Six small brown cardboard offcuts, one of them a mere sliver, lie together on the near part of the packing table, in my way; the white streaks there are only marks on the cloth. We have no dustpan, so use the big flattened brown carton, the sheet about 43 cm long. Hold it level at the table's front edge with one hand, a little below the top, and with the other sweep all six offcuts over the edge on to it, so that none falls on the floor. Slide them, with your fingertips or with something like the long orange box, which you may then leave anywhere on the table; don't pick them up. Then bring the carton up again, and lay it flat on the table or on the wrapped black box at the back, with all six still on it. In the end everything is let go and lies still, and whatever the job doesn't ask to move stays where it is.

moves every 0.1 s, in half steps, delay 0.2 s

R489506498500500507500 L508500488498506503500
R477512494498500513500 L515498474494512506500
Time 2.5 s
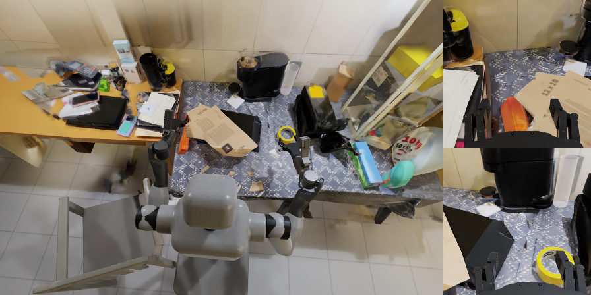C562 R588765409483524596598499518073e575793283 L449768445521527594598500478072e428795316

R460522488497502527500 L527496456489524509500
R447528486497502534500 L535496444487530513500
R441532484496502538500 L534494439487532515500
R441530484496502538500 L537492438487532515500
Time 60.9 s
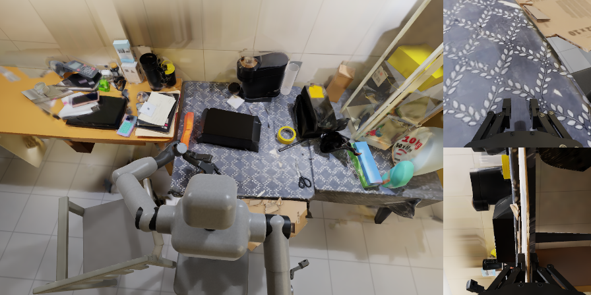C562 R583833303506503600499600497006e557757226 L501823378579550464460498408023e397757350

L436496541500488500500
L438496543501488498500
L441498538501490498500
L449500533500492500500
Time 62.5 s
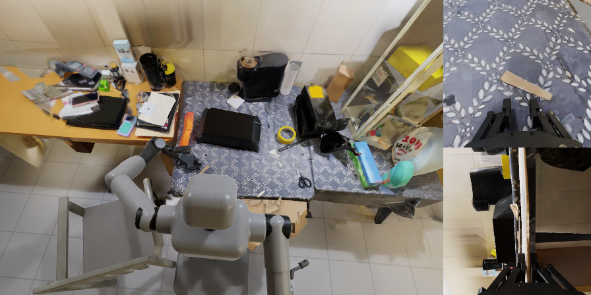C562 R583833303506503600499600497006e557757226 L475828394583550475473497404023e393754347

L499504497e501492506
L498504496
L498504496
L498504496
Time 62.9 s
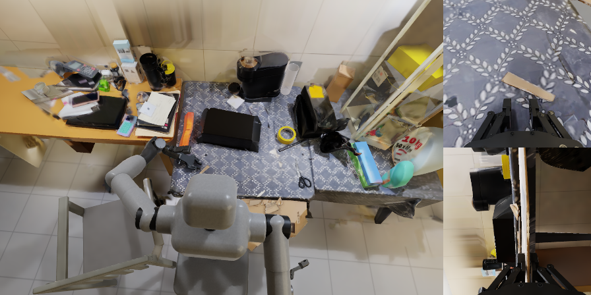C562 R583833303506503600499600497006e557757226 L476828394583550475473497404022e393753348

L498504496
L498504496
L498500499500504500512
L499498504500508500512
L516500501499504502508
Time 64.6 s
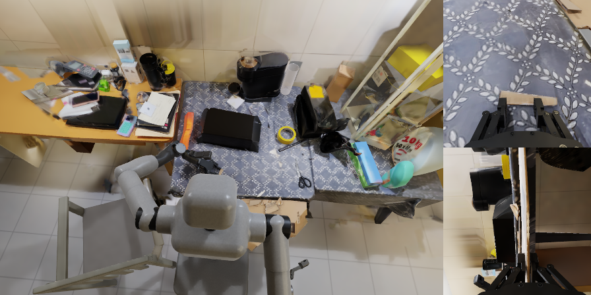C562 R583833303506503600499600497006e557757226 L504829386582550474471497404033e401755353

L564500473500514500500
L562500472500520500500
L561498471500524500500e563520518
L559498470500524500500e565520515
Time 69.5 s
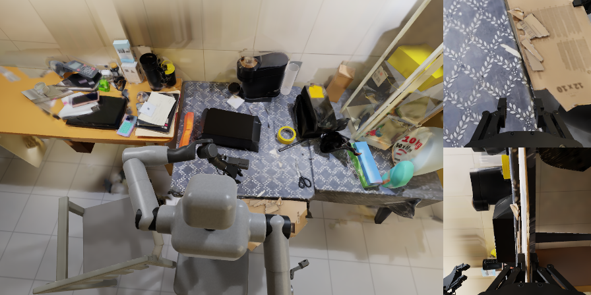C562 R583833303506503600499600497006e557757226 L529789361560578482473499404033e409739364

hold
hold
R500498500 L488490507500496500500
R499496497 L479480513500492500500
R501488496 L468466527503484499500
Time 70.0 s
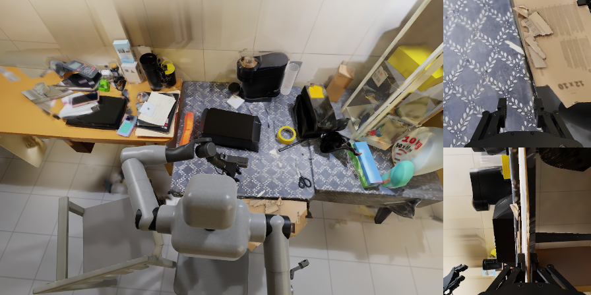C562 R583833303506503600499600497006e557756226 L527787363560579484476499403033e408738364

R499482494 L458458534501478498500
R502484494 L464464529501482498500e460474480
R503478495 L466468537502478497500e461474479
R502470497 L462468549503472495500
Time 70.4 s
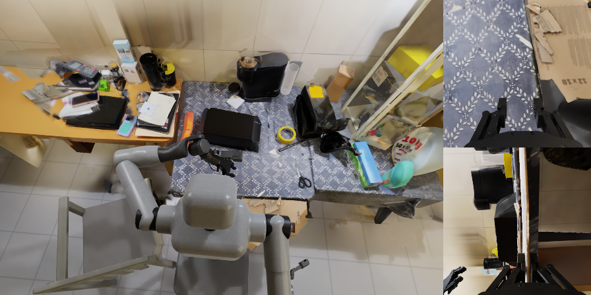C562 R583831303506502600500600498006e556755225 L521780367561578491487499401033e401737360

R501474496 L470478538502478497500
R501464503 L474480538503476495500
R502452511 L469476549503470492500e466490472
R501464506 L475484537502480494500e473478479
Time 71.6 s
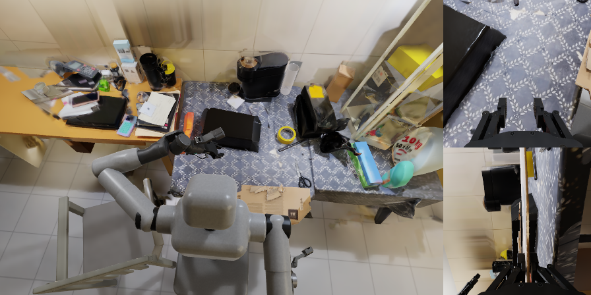C562 R582809317506503600499600497006e553739220 L505768391566571526536502407033e386731349

R488472550502498501494 L482486531501480496500
R483462561 L476482539502478494500
R489474541 L485488526502486497500e491488492
R487476544503498502494 L483490525502486497500e493488493
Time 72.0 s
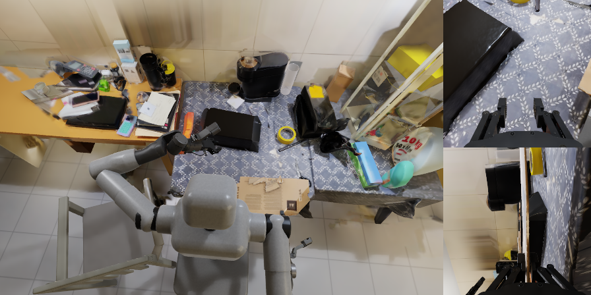C562 R580802326505502600499600498006e552738219 L501765397564568536548501412033e384730347

R483480554 L480490530502482497500
R477472567506496502494 L478486533501480496500
R483478547e518516505 L487490523501486496500
R482482548503498502494e520520506 L491490518502490497500
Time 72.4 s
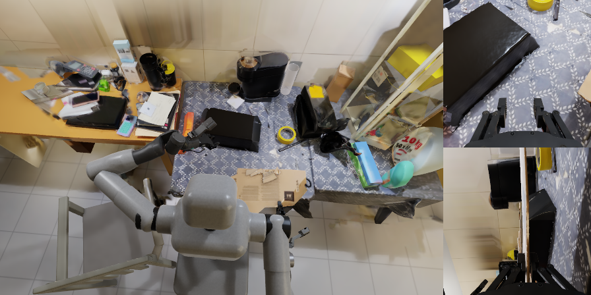C562 R576798337503501600498600499006e552740220 L497763403561566544558500419033e383729345

R477488557501496503494 L492494512501492498500
R474480567 L492494512501492498500
R483484547 L494496508
R480490547 L497498505
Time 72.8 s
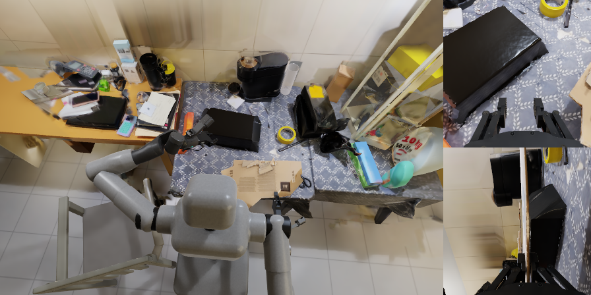C562 R573795346501499600497600501006e555745221 L496761406559565548563500423033e382729345

R475498558502500501494
R469492568e518558527
R478494548e521538519
R475498548
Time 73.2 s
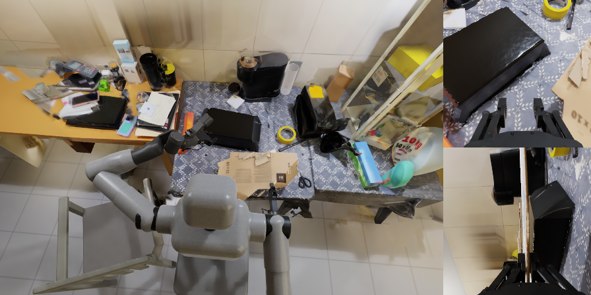C562 R568794359501498600497600502006e555754225 L495761407558564549565500424033e382729345

R474502557
R470498566
R479498549
R479500549
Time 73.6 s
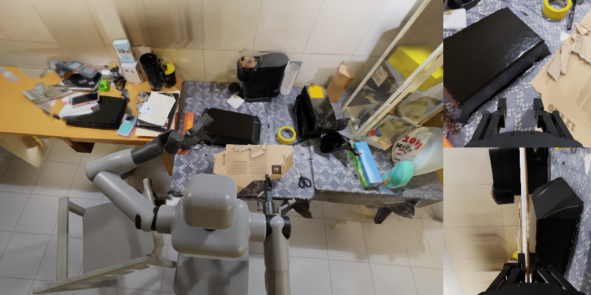C562 R563793370500498600497600502006e558764230 L495761407558564550565500424033e382729345

R475504558e508550542
R470500566e509556552
R475498548
R478500548
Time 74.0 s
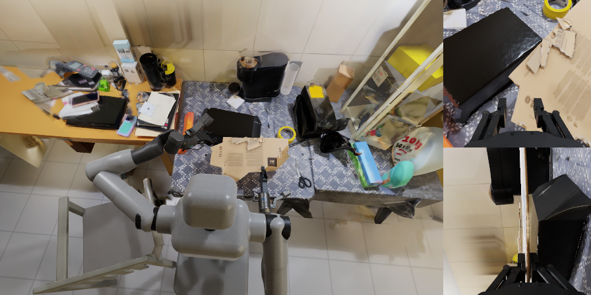C562 R558793382501498600496600502006e557774238 L495761407558564550565500424033e382729345

R475504558
R469500568
R478500548e510532546
R480502547e514530548
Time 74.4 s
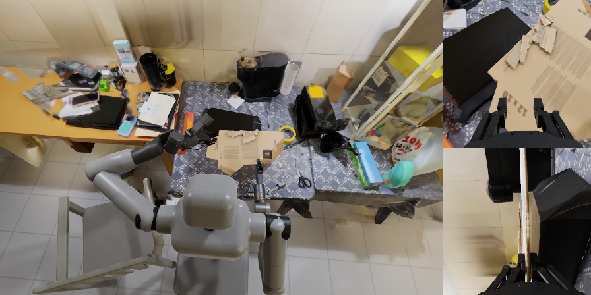C562 R553793393500498600497600502006e557782247 L495761407558564550565500424033e382729345

R477508559
R476504561
R480506562
R484512559e508524560
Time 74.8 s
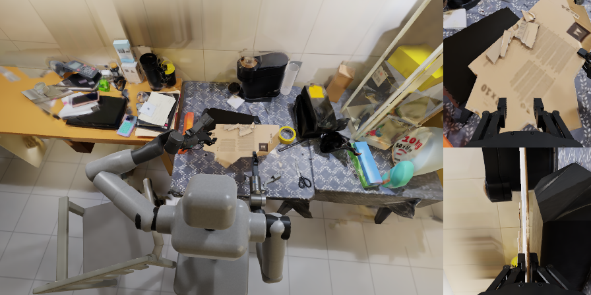C562 R548794404500498600497600502006e558789258 L495761407558564550565500424033e382729345

R489508548e514518551
R490512537
R492514530
R494516527
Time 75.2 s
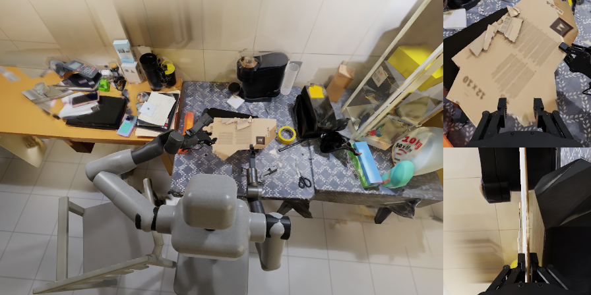C562 R546795414500497600497600503006e558793269 L495761407558564550565500424033e382729345

R495510518e513504523
R497512512e518502517
R497514508
R498518506
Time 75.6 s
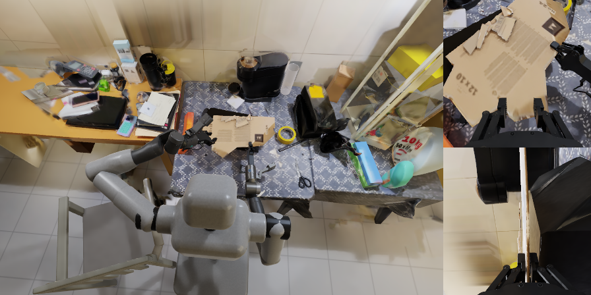C562 R544797419501497600496600503006e559795274 L495761407558564550565500424033e382729345

R501516506
R501512503
R499510502
R499512502e513500506
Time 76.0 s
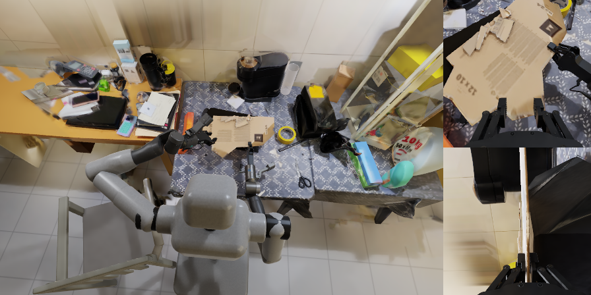C562 R544800421500498600497600502006e560795276 L495761407558564550565500424033e382729345

R499508502e514500504
R498504499
R498504499
R500504500
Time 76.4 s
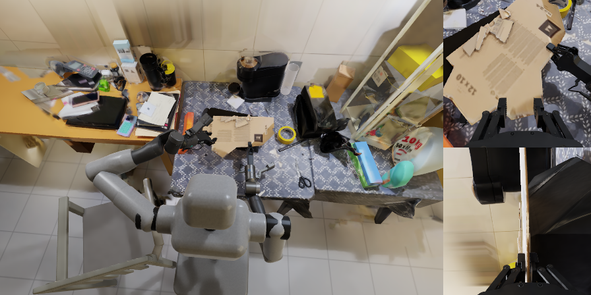C562 R544801421500497600496600503006e562795277 L495761407558564550565500424033e382729345

R500504500
R501504498
R501504498
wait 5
R500502500500500500530
R500502500500500500530
R500500500500500500524
R500496500501498498506
hold
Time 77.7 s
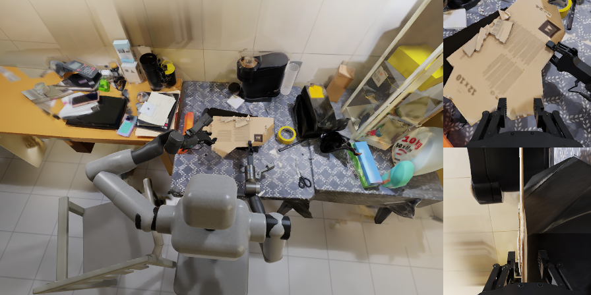C562 R544802421500498600496600502032e562795277 L495761407558564550565500424033e382729345

hold
hold
hold
hold
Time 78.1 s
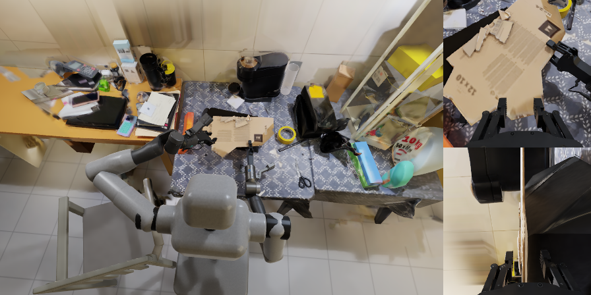C562 R544801421500498600497600502035e562795276 L495761407558564550565500424033e382729345

R499500487
R498500474
R502500451
R506498437
R517496435
R522492445
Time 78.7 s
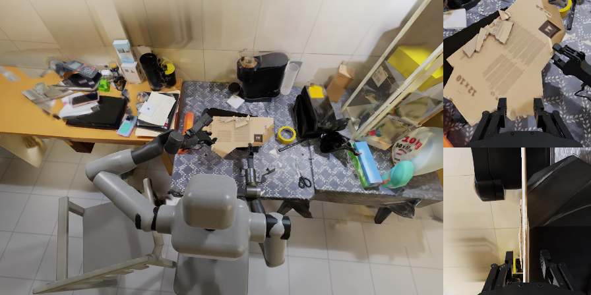C562 R544801414499497600497600503035e563793271 L495761407558564550565500424033e382729345

R521490454
R515492464
R513496473
R512496479
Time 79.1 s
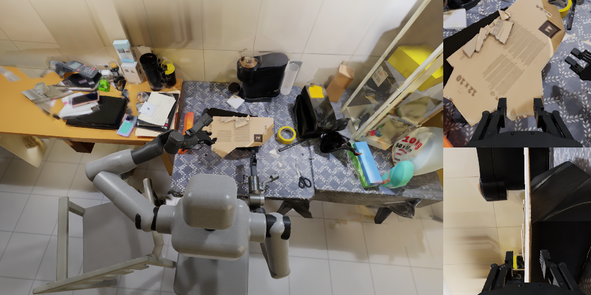C562 R548799405500497600497600503035e566789261 L495761407558564550565500424033e382729345

R509496482
R507498486e495492482
R507498486e494492484
R507498486
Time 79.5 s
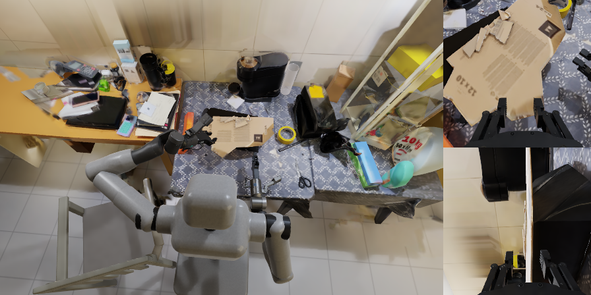C562 R550798400499497600497600503035e568786256 L495761407558564550565500424033e382729345

R506496487
R506498487
R504498493
hold
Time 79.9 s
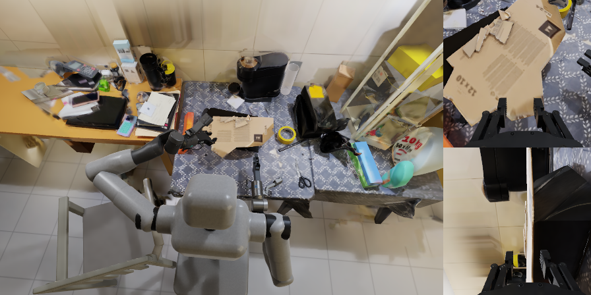C562 R551797397500497600497600503035e567785254 L495761407558564550565500424033e382729345

hold
hold
hold
hold
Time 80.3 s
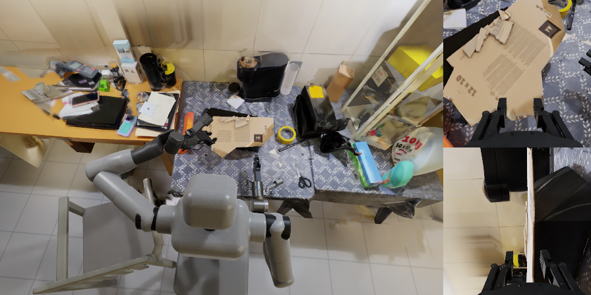C562 R552797397500497600497600503035e568784253 L495761407558564550565500424033e382729345

hold
hold
hold
hold
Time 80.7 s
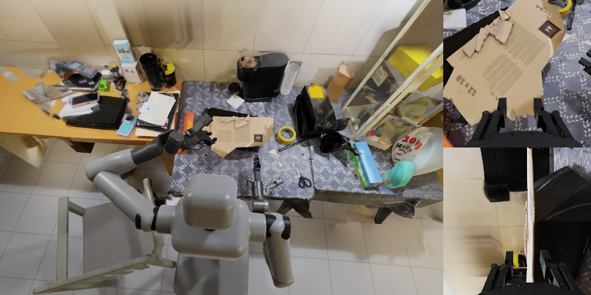C562 R552797397500497600497600503035e568784253 L495761407558564550565500424033e382729345

hold
hold
hold
hold
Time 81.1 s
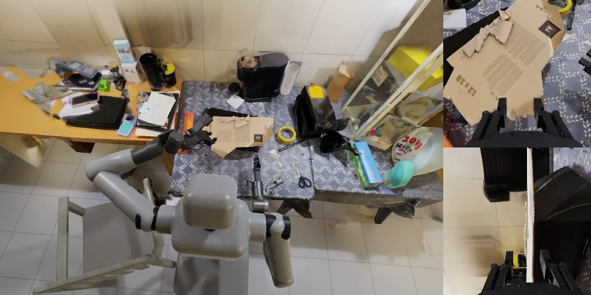C562 R552797397500497600497600503035e568784253 L495761407558564550565500424033e382729345

hold
hold
hold
hold
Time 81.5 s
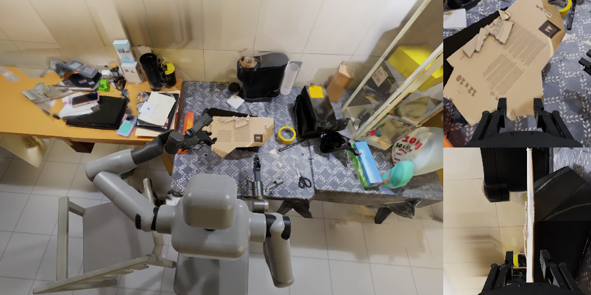C562 R552797397499497600497600503035e568784253 L495761407558564550565500424033e382729345

done
